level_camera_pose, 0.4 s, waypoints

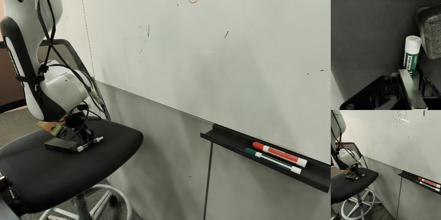R -314 410 647, 17 96 23, -80 0 59, 18. Camera 301, 0 38 93, 100 1 0
R421603412517596523420500559018

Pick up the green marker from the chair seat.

R422596412517596523420500559000
